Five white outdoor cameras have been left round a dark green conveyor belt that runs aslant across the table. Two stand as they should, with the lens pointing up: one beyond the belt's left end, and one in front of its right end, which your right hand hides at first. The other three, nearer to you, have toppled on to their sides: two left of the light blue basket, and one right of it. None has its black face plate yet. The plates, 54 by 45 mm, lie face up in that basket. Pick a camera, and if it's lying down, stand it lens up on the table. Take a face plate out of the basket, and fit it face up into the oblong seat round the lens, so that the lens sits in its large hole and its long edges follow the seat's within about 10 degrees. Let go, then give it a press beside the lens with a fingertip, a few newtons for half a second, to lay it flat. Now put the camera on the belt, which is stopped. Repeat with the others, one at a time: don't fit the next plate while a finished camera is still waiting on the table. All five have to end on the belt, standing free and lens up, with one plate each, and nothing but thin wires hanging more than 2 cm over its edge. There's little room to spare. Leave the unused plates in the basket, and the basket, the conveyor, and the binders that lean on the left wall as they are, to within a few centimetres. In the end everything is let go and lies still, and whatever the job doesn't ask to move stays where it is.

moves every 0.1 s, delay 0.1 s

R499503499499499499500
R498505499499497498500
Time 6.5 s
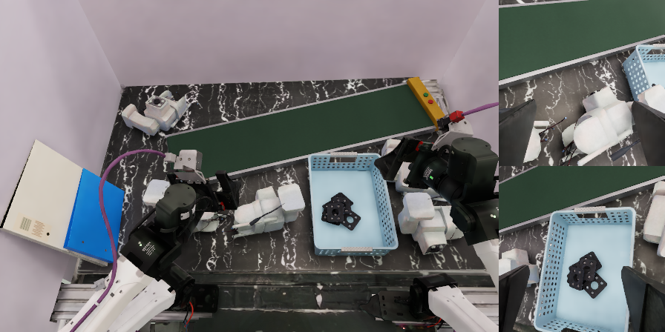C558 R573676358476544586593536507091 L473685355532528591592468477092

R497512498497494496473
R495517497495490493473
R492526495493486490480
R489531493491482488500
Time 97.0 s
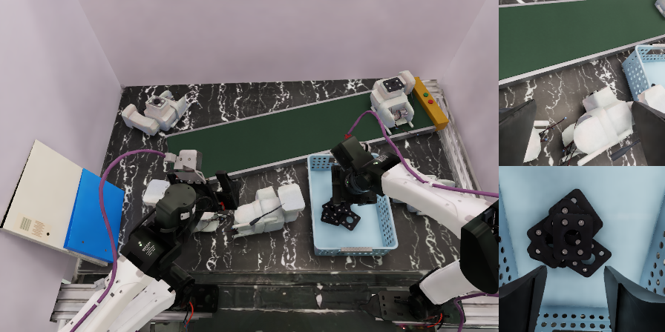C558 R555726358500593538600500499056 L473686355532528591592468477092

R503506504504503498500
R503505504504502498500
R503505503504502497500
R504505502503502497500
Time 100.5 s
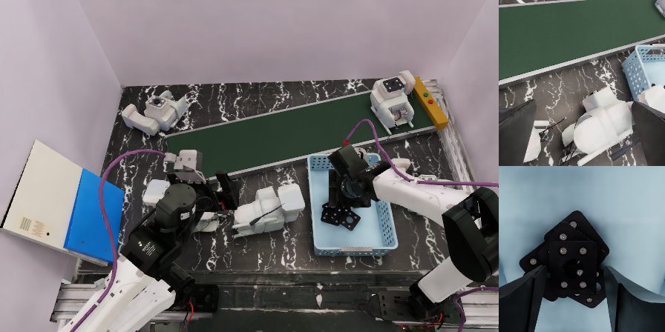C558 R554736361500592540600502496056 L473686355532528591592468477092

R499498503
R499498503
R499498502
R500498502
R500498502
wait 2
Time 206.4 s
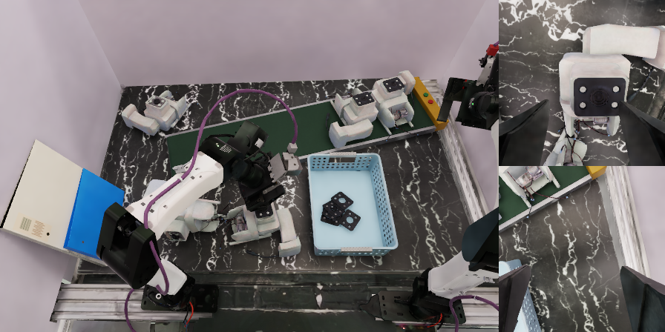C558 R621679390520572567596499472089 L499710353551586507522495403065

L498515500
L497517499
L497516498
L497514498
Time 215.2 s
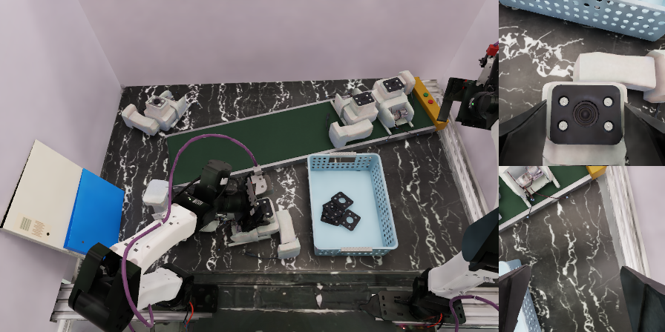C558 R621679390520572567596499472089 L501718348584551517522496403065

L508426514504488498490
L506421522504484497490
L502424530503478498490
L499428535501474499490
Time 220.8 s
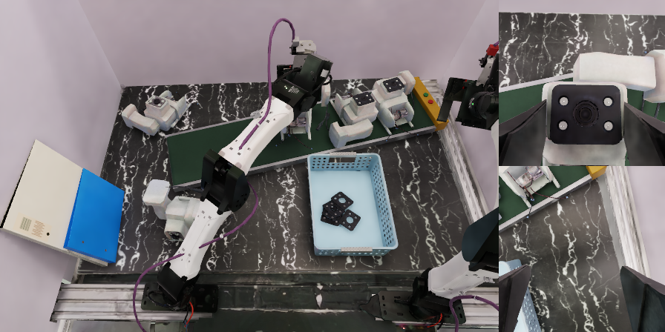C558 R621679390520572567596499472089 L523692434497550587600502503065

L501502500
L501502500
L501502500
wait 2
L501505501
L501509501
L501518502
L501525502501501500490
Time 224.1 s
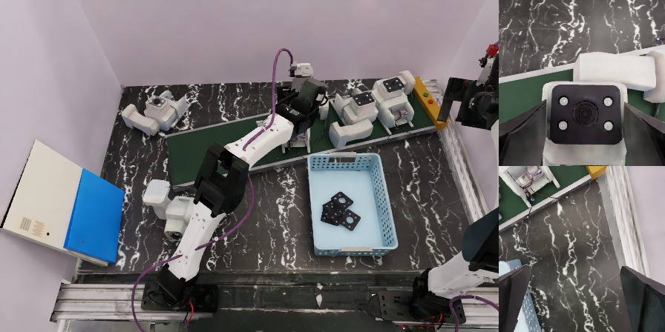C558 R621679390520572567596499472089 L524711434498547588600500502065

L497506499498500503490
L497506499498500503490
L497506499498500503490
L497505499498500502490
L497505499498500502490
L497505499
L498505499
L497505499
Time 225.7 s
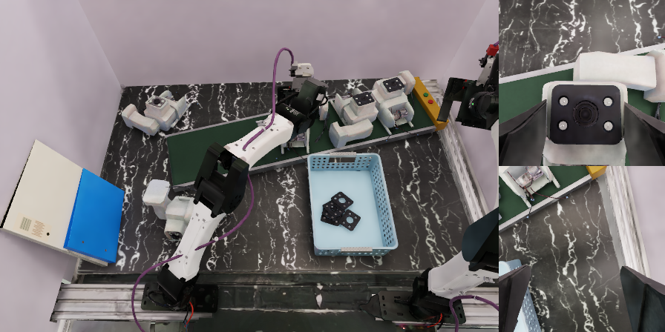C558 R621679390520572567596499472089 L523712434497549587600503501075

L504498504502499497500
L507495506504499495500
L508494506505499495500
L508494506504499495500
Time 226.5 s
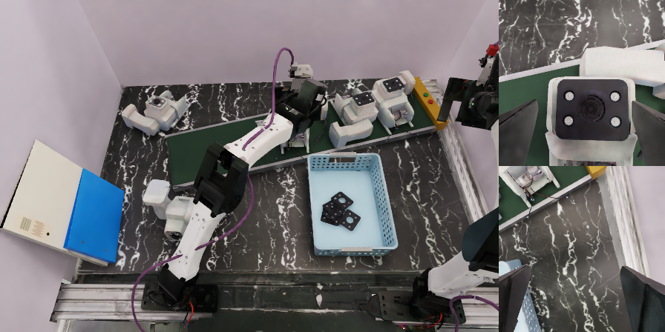C558 R621679390520572567596499472089 L522712434496550587600505502089

L504464492
L503452490
L499444485
L496442480
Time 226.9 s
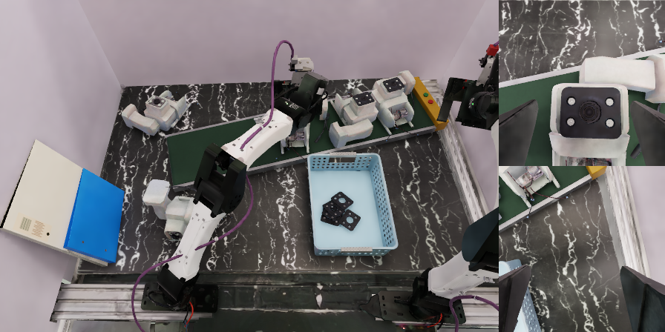C558 R621679390520572567596499472089 L523704434496548588600503503089

L488452470496501500500
L480455462494501501500
L473460455494502500500
L469466451495502498500
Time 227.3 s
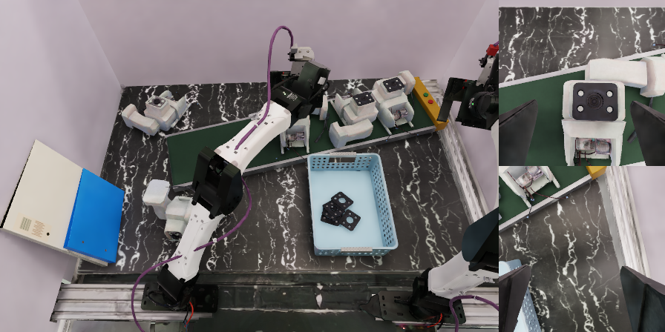C558 R621679390520572567596499472089 L520693430495550587600504503089

L470478451495503498500
L472488453494504497500
L476495456494504496500
L476499456494505496500
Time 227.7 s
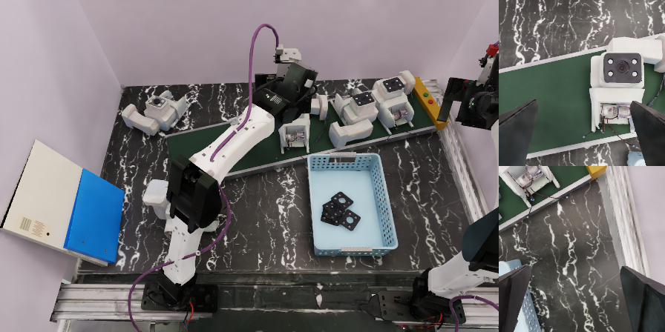C558 R621679390520572567596499472089 L510686417495553585600506502089

L484496468496504495500
L483493469497504495494
L481493469497503494494
L474499461495504496495
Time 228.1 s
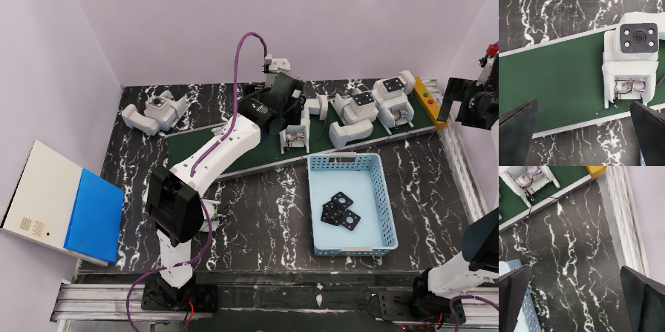C558 R621679390520572567596499472089 L504686408497556583600505500088

L480497468495503496500
L479496468495503495500
L477499466494504496500
L471508458491504498500
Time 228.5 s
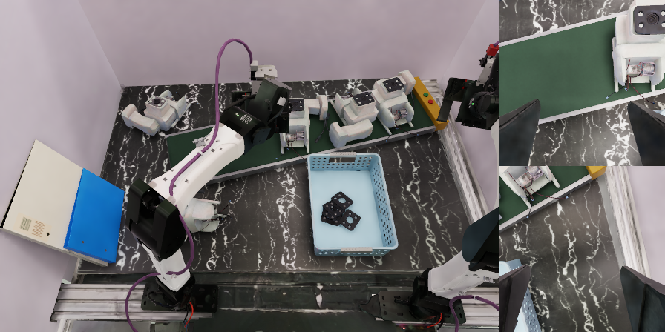C558 R621679390520572567596499472089 L496684399499558582600503499084

L477506465493504498500
L477503465493504498500
L476505464492505498500
L470510458490505499500
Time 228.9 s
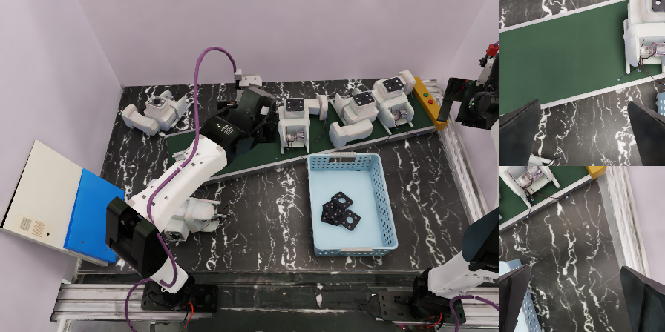C558 R621679390520572567596499472089 L489684391501560580600501498084

L476509465491505499500
L476508464491506499500
L475509464490507500500
L469514458488507501500
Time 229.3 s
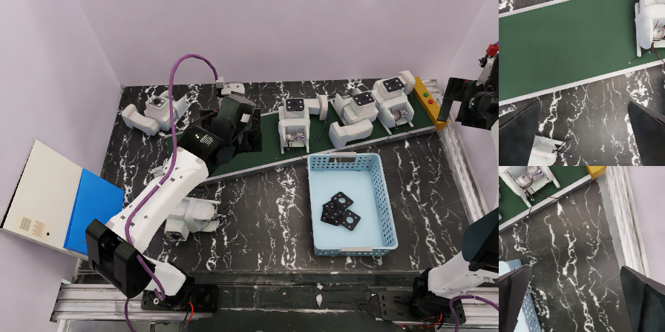C558 R621679390520572567596499472089 L480683383503563578600499498084

L476512465490507501500
L477511464490508501500
L476512464489508501500
L469516460486508501500
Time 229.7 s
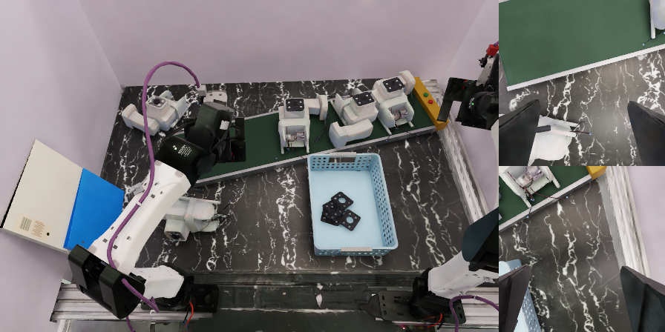C558 R621679390520572567596499472089 L471682376504566575600498496084

L476514466488508501500
L476513466488509500500
L476514466487510500500
L470516463485511499500
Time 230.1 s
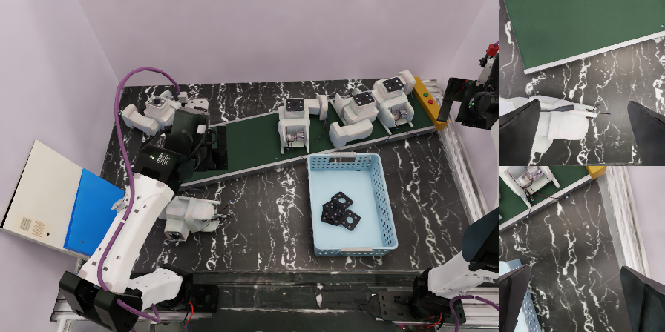C558 R621679390520572567596499472089 L461682369505571571600498496084

L478514468487510499500
L480513469487512498500
L480513471486513498500
L472511471484513497500
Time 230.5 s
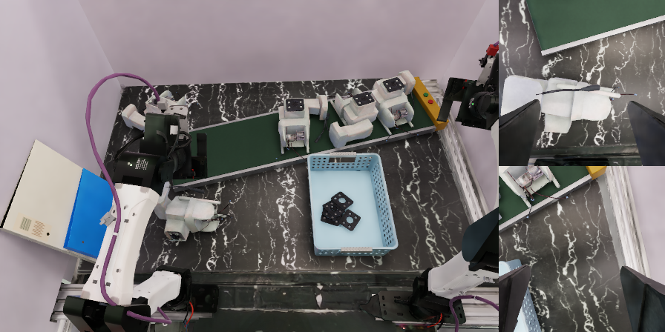C558 R621679390520572567596499472089 L450684363505576564600498495084

L467510474484513497500
L470508479485516495500
L479510484486517494500
L486515488488517494500
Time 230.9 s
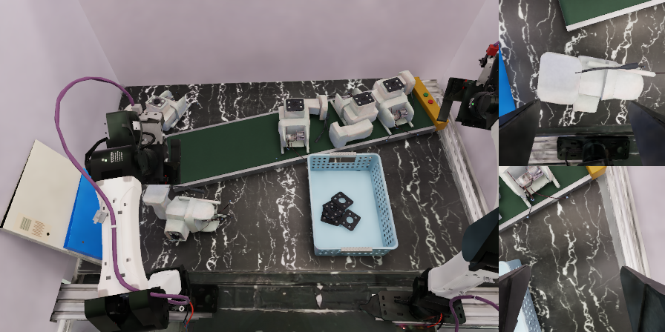C558 R621679390520572567596499472089 L434686358504584554600498495084

L494516491490517494500
L498515494493515493500
L502511495495511493500
L505511496496509493500
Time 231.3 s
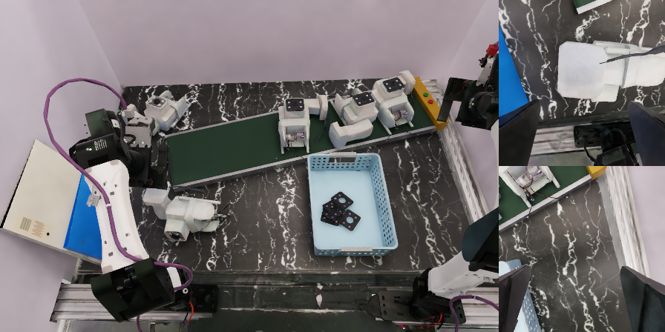C558 R621679390520572567596499472089 L427691357509589544599496488084

L510511497498508494500
L511512497498507493500
L510515497497506493500
L510516498497505493500
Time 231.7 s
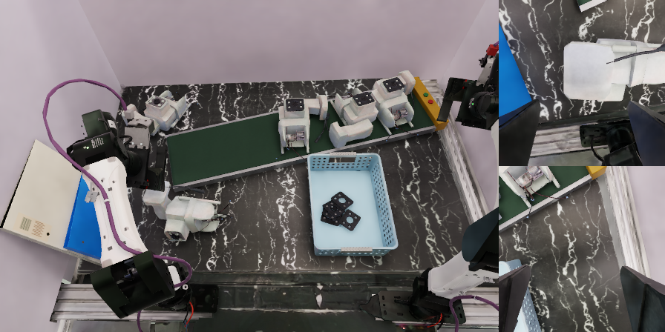C558 R621679390520572567596499472089 L426692357510590543599496484084

L510516499498505493500
L511517499498504493500
L512514498499504493500
L512511498499504493500
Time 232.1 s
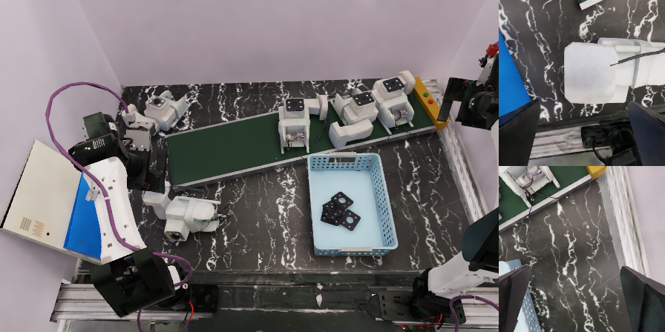C558 R621679390520572567596499472089 L425695357511590541599496483084

L512508498499504493500
L512506498499504493500
L513506497499504493500
L513506497499504493500
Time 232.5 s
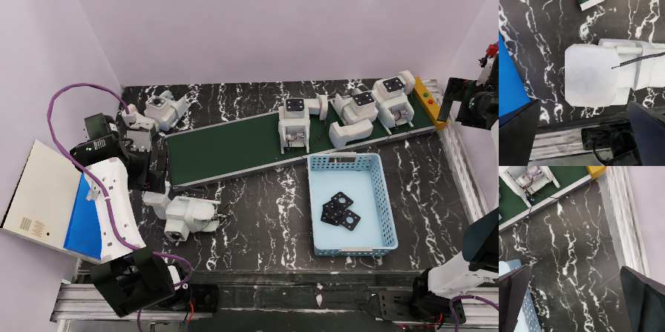C558 R621679390520572567596499472089 L425696358511590541598495483084

L512506497499503494500
L509503497499502495500
L506501498499502497500
L504500498
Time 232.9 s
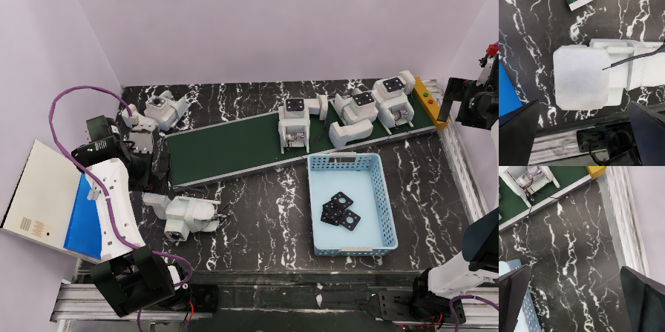C558 R621679390520572567596499472089 L428698357516590541598491481084

L502500498
L501500497
L500500498
hold
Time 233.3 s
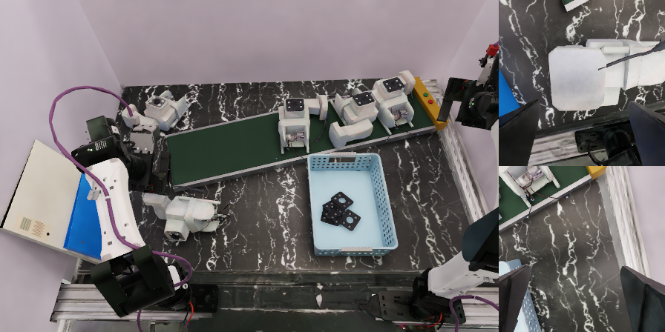C558 R621679390520572567596499472089 L428698357518590540597489480084

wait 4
L498504502
L497510504
L497517506
L497522507
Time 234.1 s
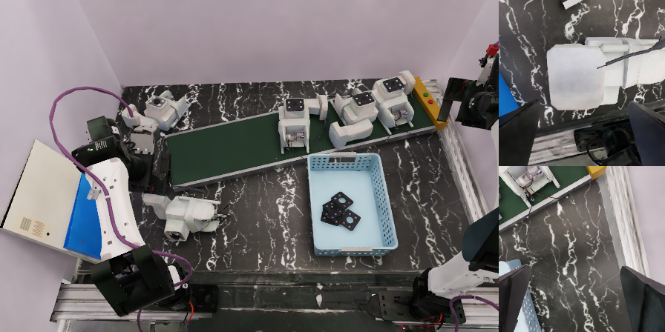C558 R621679390520572567596499472089 L429699357518590539597489480084

L497521508
L497517509502500501500
L497513509503500501500
L497509508503500501500
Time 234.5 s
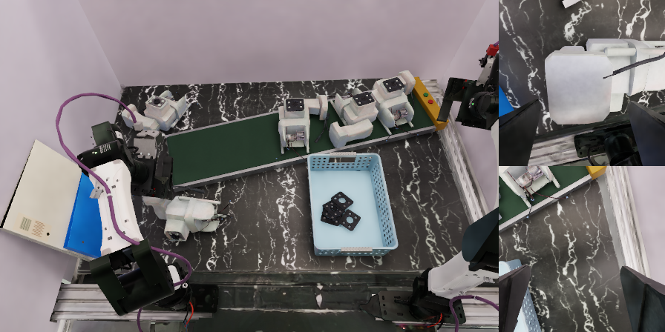C558 R621679390520572567596499472089 L428704357519591538597488480084

L498509507
L499510507
L500512506
L500512506
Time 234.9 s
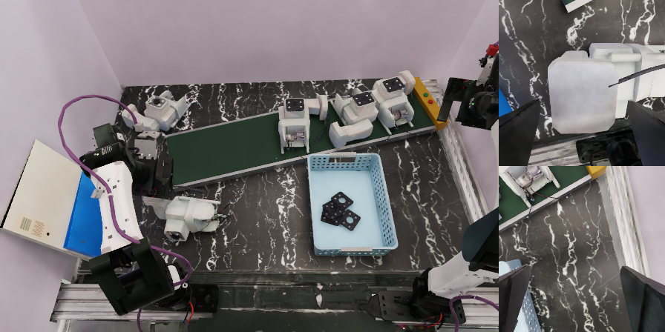C558 R621679390520572567596499472089 L428707358519590539597489480084

L500508506
L500506505
L500504504
L500504503
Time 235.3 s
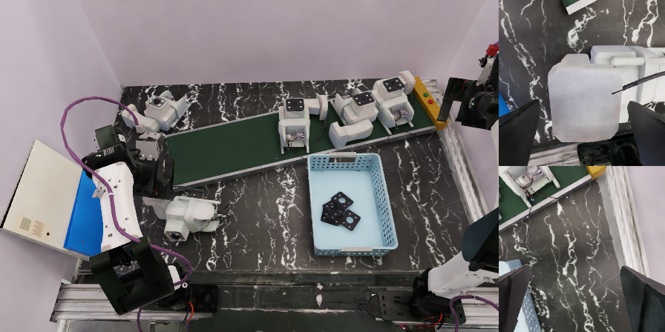C558 R621679390520572567596499472089 L428708359519590539597489480084

L500503503
L501503503
L501503502
L501502501
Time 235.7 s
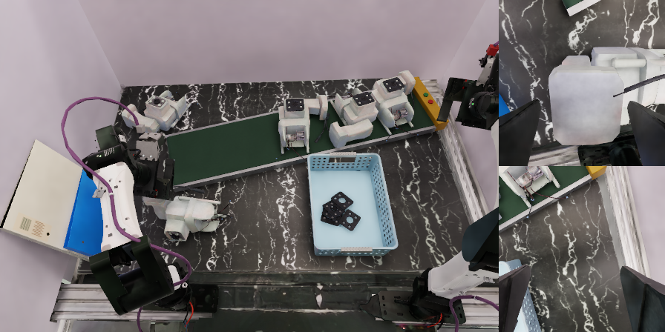C558 R621679390520572567596499472089 L428709359518590540597489479084

hold
hold
hold
hold
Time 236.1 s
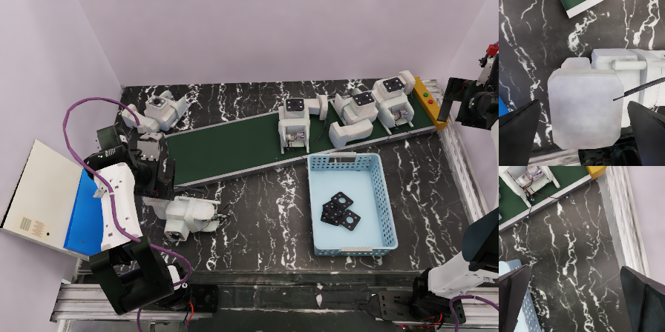C558 R621679390520572567596499472089 L428710360518590540597489479084

hold
L500499500500500500460
L500499500500500500460
L500499500500500500460
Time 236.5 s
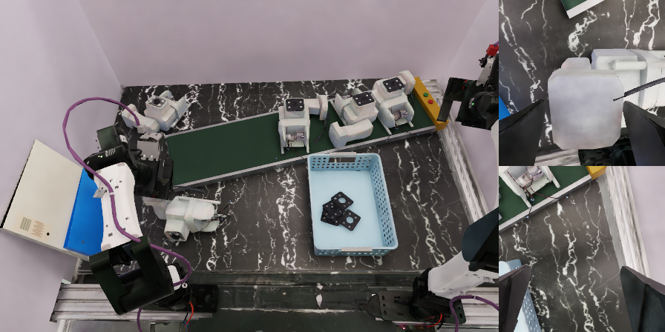C558 R621679390520572567596499472089 L428710360518590540597489479067

L500499500500500500460
L500499500500500500460
L500499500500500500460
L499495500
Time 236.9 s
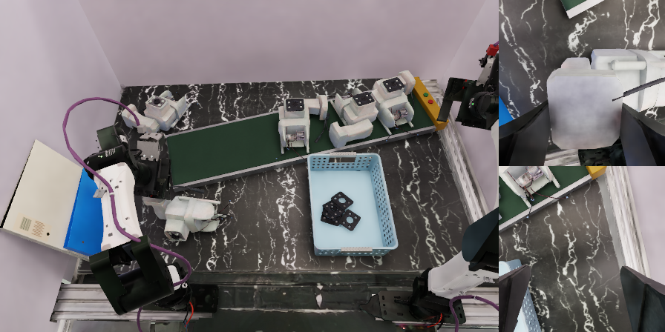C558 R621679390520572567596499472089 L428710360518590540597489479059

L499491500
L504484499500501500490
L508478498500502500490
L520472494501506501490
L530471490501508501490
L538477482501510500490
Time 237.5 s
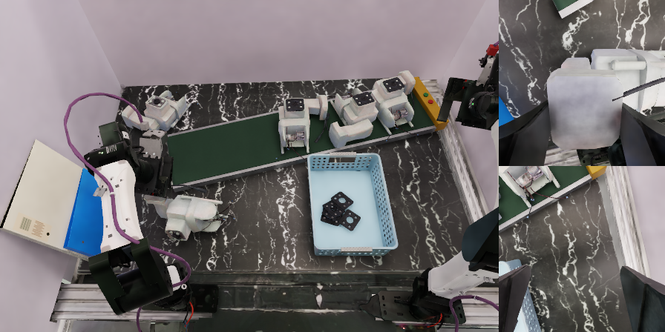C558 R621679390520572567596499472089 L430707359520590539597489477059

L541481478501510500490
L540485477501509500490
L541492477500509500490
L539498477499508500490
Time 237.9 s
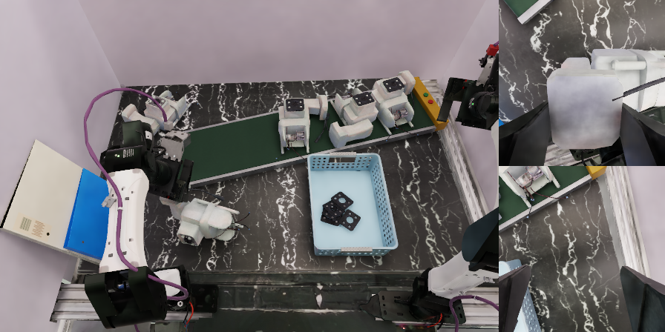C558 R621679390520572567596499472089 L445701354525589537591490461059

L534501478498507500490
L524501483498504500490
L518500487499502501490
L514500490500501501490
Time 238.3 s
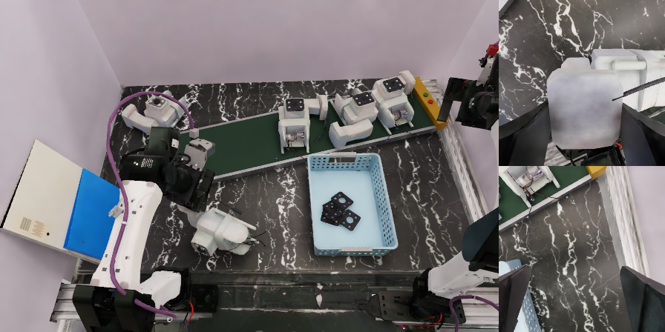C558 R621679390520572567596499472089 L456701348530590532586489451059

L513501491
L512500493501501500490
L509499495
L507498498502500500490
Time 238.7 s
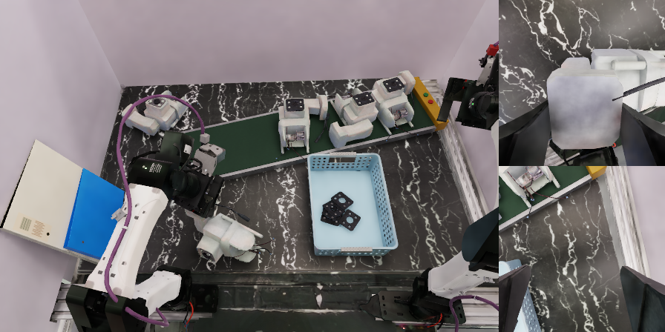C558 R621679390520572567596499472089 L461702345530590530584489447059

L507499499
L507499499502500500490
L507500499
L505499501
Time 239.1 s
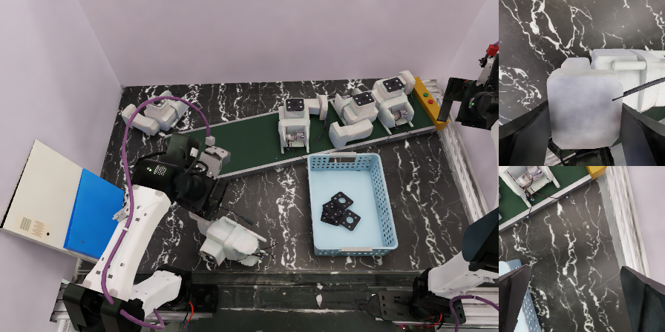C558 R621679390520572567596499472089 L464702343530591529583489446059

L503498503503499500490
L501497504504499500490
L500497505504499499490
L500497504504499499490
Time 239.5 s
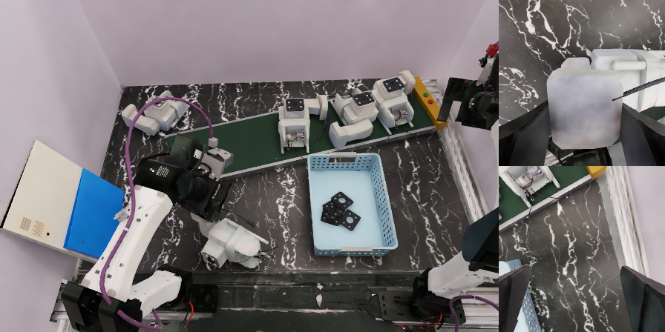C558 R621679390520572567596499472089 L465703343530591528583489446059

L500497504503499499490
L500497504
L500498504
L500498503
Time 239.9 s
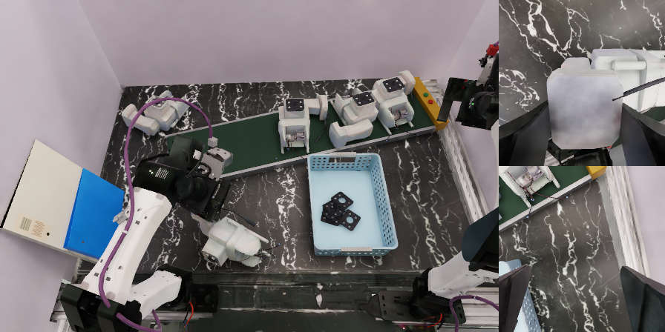C558 R621679390520572567596499472089 L465702343531590530583490445059

L500499502
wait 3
L500502500
L500505499
L501511498
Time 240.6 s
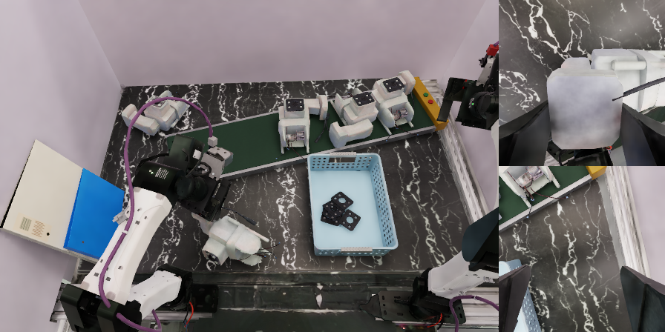C558 R621679390520572567596499472089 L465702344531590531583490445059

L501517497
L501518496
L501515498
L501512500
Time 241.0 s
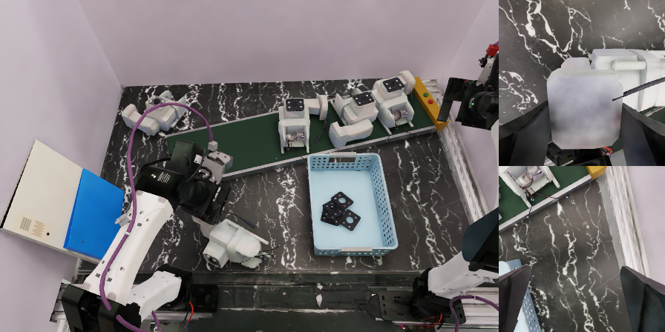C558 R621679390520572567596499472089 L464706343530590530584490446059

L502511501
L502509500
L502508500
L501505499501501500514
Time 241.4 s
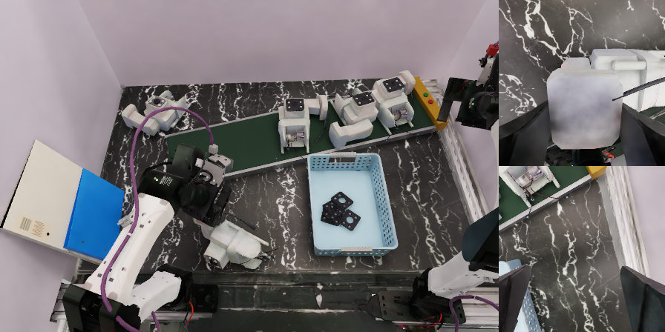C558 R621679390520572567596499472089 L465709343530590531584490447059

L501504499
L501504499
L501505498499501501492
L500506496498501501490
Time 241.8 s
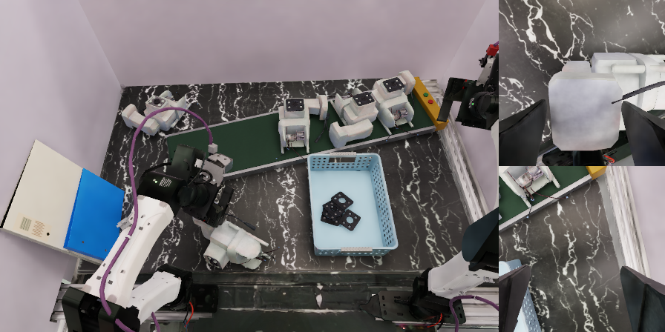C558 R621679390520572567596499472089 L465709344531589533584490447071

L500506496498501501492
L499504497
L499502498
hold
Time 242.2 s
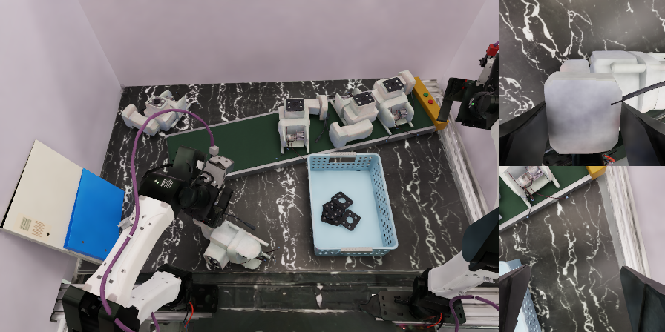C558 R621679390520572567596499472089 L465710343531590532584490446063

L500500499500500501494
L499500499500500501494
L500500499499500500495
hold
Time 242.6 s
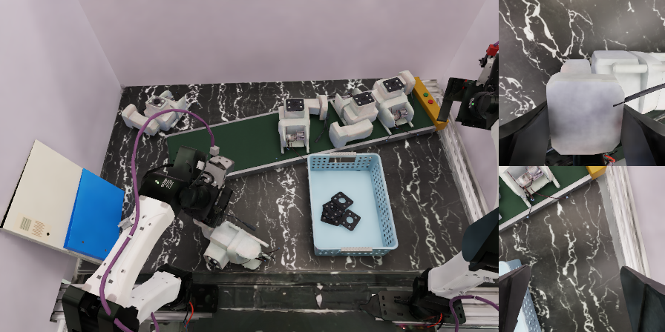C558 R621679390520572567596499472089 L465710343530590532584491446059

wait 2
L503500503
L505501506
L512501515500500501500
L517502523
L523502530
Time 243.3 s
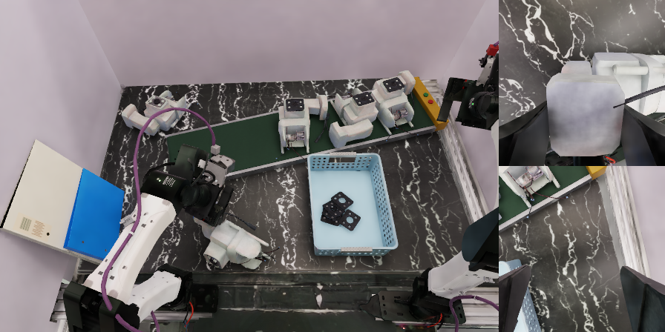C558 R621679390520572567596499472089 L466711345530590531584491446059

L525503534502498500500
L526506535502497500500
L526506533502497500500
L526507533502497500500
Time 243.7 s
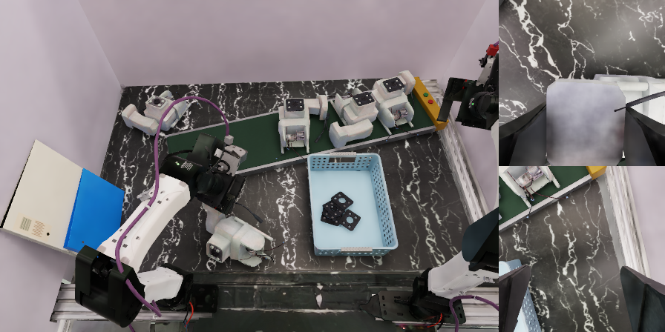C558 R621679390520572567596499472089 L472713353527591531584494446059

L526509533
L525511531498498502500
L524513530495499505500
L522514527490499508500
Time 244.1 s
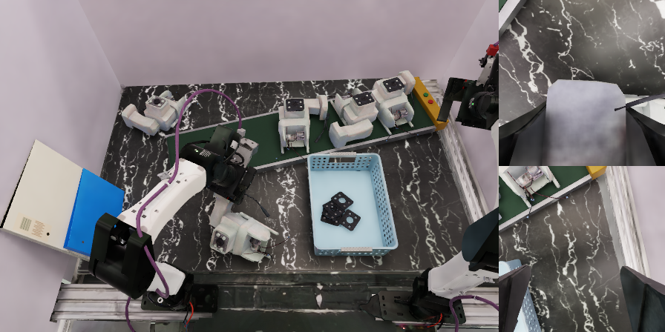C558 R621679390520572567596499472089 L478718362524593529584495446059

L519514525487499511500
L516513521484499512500
L514512518483499513500
L512514516486500512500
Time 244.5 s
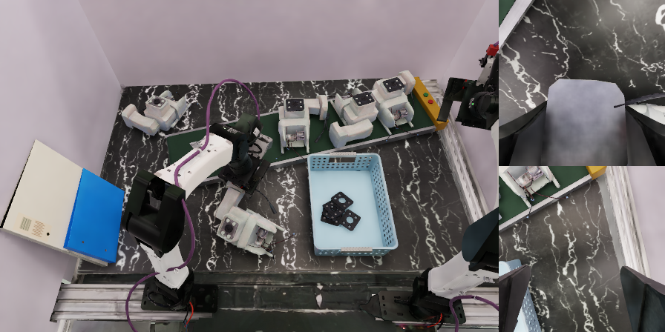C558 R621679390520572567596499472089 L484725369513598513584496446059

L509514512488500511500
L504509507492500508500
L503507506496500506500
L503506505499500504500
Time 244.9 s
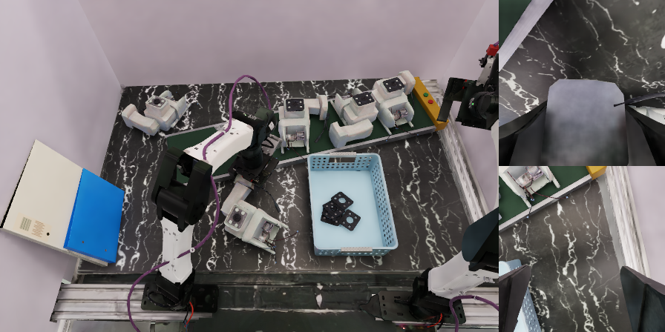C558 R621679390520572567596499472089 L488731373504600501584497446059

L504506506
L504507507
L504507507
L503505506
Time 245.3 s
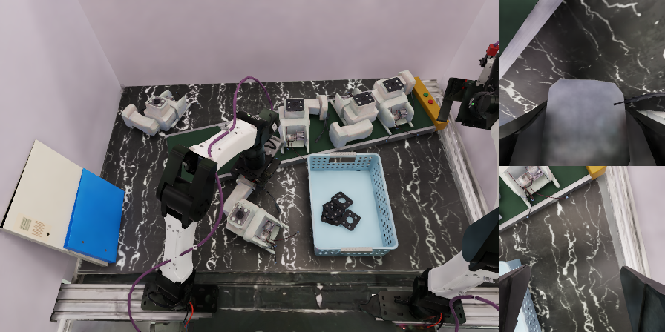C558 R621679390520572567596499472089 L488734373502600500584498446059

L503504506
L503504506
L503506506
L503505505
